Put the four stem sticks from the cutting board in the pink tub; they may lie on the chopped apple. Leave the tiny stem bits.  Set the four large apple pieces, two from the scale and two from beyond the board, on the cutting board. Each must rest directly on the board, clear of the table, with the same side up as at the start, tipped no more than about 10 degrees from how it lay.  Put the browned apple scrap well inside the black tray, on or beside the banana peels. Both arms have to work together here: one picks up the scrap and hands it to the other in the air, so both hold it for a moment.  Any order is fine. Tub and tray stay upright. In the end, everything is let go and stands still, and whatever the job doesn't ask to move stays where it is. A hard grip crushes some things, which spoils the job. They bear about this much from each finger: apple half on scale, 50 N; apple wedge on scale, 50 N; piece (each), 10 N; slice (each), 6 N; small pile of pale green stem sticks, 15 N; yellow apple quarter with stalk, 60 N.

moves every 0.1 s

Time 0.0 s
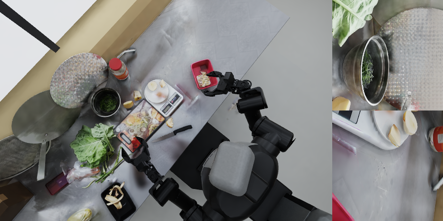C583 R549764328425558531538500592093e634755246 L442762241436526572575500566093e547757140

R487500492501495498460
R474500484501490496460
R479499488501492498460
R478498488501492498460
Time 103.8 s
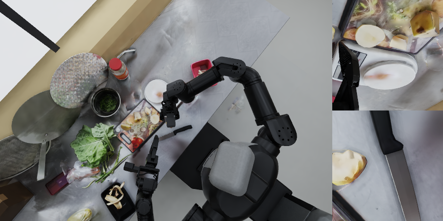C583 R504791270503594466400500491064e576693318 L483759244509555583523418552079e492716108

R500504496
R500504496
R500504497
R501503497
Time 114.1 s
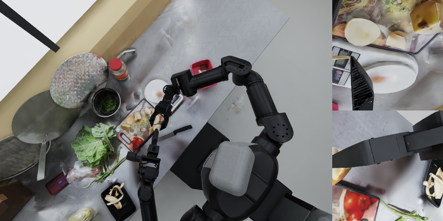C583 R482768256467557425408500540048e586705319 L484767256509555583523418552005e492730119

R500500500500500500520
R500500500500500500516
R500500500500500500507
hold
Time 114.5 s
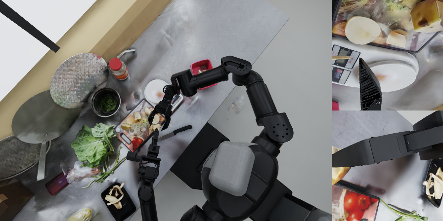C583 R482768256467557425408500540066e586705319 L484767256509555583523418552005e492730119

hold
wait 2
R504494508 L497493487
R508487516 L495486474
R504489516 L493489479
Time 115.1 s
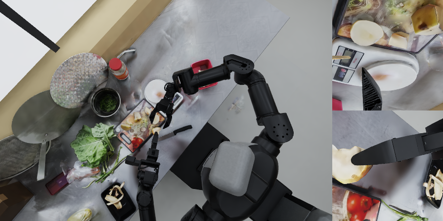C583 R484766259467557425408500540066e588704320 L483764251509555583523418552005e492723113

R504487516 L491494478500497501500
R508484520 L489495471501494499500
R507483523 L489497470499495500500
R502490512 L488501470499494500500
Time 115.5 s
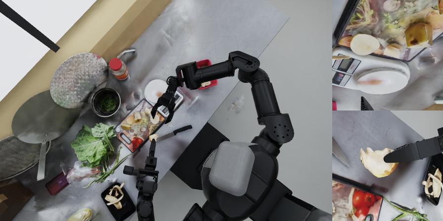C583 R487761265467557425408500540066e592701322 L479762240504555584519417553005e495713104

R500496504 L484502469500492499500
R500498501 L484505470500492498500
R500498501 L482504471500491499500e537511485
R499498501 L480504468500490499500
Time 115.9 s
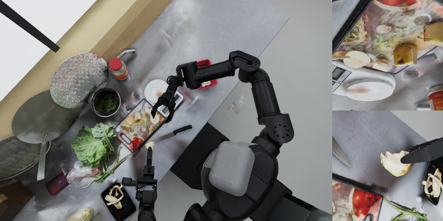C583 R487761266467557425408500540066e592701322 L474763228497555584512417555005e508715097

R499498502 L482504471500491499500
L481504470500492500500
L480504468500491499500
L481505470500491499500
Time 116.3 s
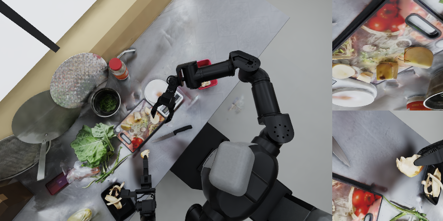C583 R487761266467557425408500540066e592701322 L468764217488554583504417555005e520716094

L482505470500492499500
L481505467500491499500
L482504470500491499500
L483504470500491499500
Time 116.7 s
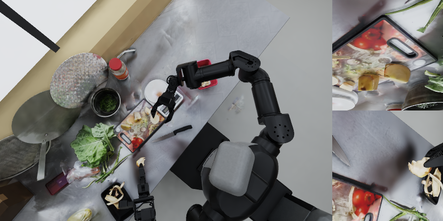C583 R487761266467557425408500540066e592701322 L462766205480554581497417555005e529715092

L482504468500491499500
L483505469500492499500
L483504469500492499500
L482504467500491499500
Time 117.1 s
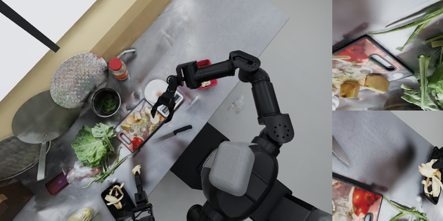C583 R487761266467557425408500540066e592701322 L456767193472555579490417554005e536714091

L483505470500492499500e515502501
L484505470500492498500e513502501
L481504467500491499500
L483504469500491499500
